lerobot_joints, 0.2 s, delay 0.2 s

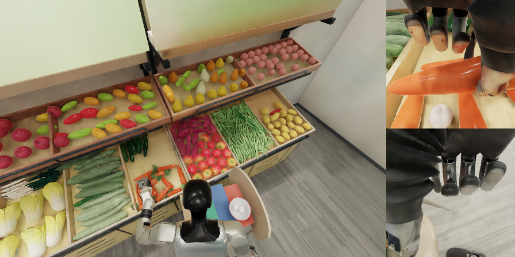R joints 0 -12 -14 47 -4 -1 -5, -48 -278 147, 27 54 -80, -2 83 56, 72, tips -17 -65 142, -16 -158 135, 5 -90 99, 16 -92 90, 31 -99 81. L joints -32 48 4 4 45 28 -22, 308 329 345, 9 -9 -99, 83 56 3, 39, tips -17 82 138, -17 135 134, -3 95 93, 11 100 86, 25 101 78. Camera -73 7 1411, 63 1 -78, -3 -100 -3
{"right_j1.pos": 0.1, "right_j2.pos": -12.4, "right_j3.pos": -13.9, "right_j4.pos": 47.4, "right_j5.pos": -3.9, "right_j6.pos": -1.3, "right_j7.pos": -5.5, "right_grip.pos": 100, "right_thumb_x.pos": -16.7, "right_thumb_y.pos": -65.0, "right_thumb_z.pos": 142.1, "right_index_x.pos": -16.3, "right_index_y.pos": -158.0, "right_index_z.pos": 135.3, "right_middle_x.pos": 4.6, "right_middle_y.pos": -90.3, "right_middle_z.pos": 98.5, "right_ring_x.pos": 16.3, "right_ring_y.pos": -92.1, "right_ring_z.pos": 90.1, "right_little_x.pos": 31.3, "right_little_y.pos": -98.5, "right_little_z.pos": 80.6, "left_j1.pos": -32.1, "left_j2.pos": 48.3, "left_j3.pos": 3.6, "left_j4.pos": 4.3, "left_j5.pos": 45.2, "left_j6.pos": 28.4, "left_j7.pos": -22.2, "left_grip.pos": 54, "left_thumb_x.pos": -16.5, "left_thumb_y.pos": 82.0, "left_thumb_z.pos": 137.6, "left_index_x.pos": -17.1, "left_index_y.pos": 134.8, "left_index_z.pos": 134.1, "left_middle_x.pos": -3.0, "left_middle_y.pos": 95.3, "left_middle_z.pos": 93.0, "left_ring_x.pos": 11.0, "left_ring_y.pos": 99.6, "left_ring_z.pos": 86.4, "left_little_x.pos": 25.4, "left_little_y.pos": 100.9, "left_little_z.pos": 77.9}

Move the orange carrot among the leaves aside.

{"right_j1.pos": 0.1, "right_j2.pos": -12.4, "right_j3.pos": -13.9, "right_j4.pos": 47.4, "right_j5.pos": -3.9, "right_j6.pos": -1.3, "right_j7.pos": -5.5, "right_grip.pos": 100, "right_thumb_x.pos": -16.7, "right_thumb_y.pos": -65.0, "right_thumb_z.pos": 142.1, "right_index_x.pos": -16.3, "right_index_y.pos": -157.9, "right_index_z.pos": 135.3, "right_middle_x.pos": 4.6, "right_middle_y.pos": -90.3, "right_middle_z.pos": 98.5, "right_ring_x.pos": 16.3, "right_ring_y.pos": -92.1, "right_ring_z.pos": 90.1, "right_little_x.pos": 31.3, "right_little_y.pos": -98.5, "right_little_z.pos": 80.6, "left_j1.pos": -41.0, "left_j2.pos": 36.9, "left_j3.pos": -10.0, "left_j4.pos": 10.7, "left_j5.pos": 55.4, "left_j6.pos": 30.5, "left_j7.pos": -10.2, "left_grip.pos": 0, "left_thumb_x.pos": -16.8, "left_thumb_y.pos": 81.4, "left_thumb_z.pos": 137.8, "left_index_x.pos": -17.1, "left_index_y.pos": 134.8, "left_index_z.pos": 134.1, "left_middle_x.pos": -3.0, "left_middle_y.pos": 95.3, "left_middle_z.pos": 93.0, "left_ring_x.pos": 11.0, "left_ring_y.pos": 99.6, "left_ring_z.pos": 86.4, "left_little_x.pos": 25.4, "left_little_y.pos": 100.9, "left_little_z.pos": 77.9}
